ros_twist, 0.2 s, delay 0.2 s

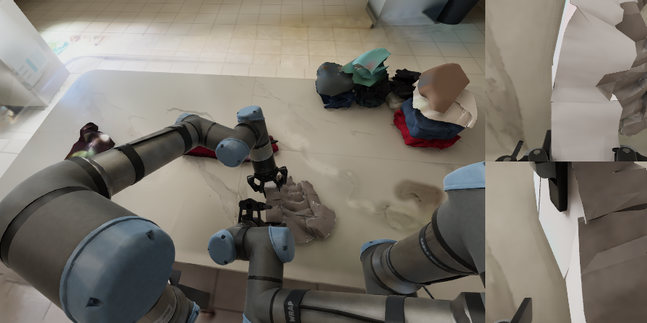R 268 -27 84, 50 -38 -78, -14 -92 36, 87. L 357 -26 135, -35 -29 -89, 29 -94 19, 48. Camera 7 4 875, 54 11 -84, 13 -99 -4

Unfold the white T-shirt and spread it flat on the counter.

right_twist: {linear: {x: 0.000, y: 0.000, z: 0.000}, angular: {x: 0.00, y: 0.00, z: 0.00}}
right_gripper: {position: 0.088}
left_twist: {linear: {x: 0.000, y: 0.000, z: 0.000}, angular: {x: 0.00, y: 0.00, z: 0.00}}
left_gripper: {position: 0.006}
